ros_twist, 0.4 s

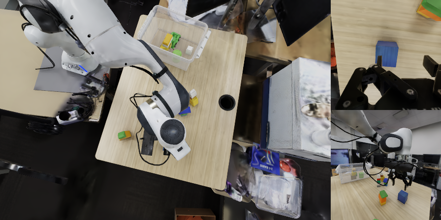R 538 -424 90, -3 -3 -100, 0 100 -2, 79. Camera 531 -458 876, -3 22 -98, 99 12 0

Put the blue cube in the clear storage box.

twist: {linear: {x: 0.004, y: -0.030, z: -0.010}, angular: {x: 0.00, y: -0.01, z: -0.07}}
gripper: {position: 0.079}
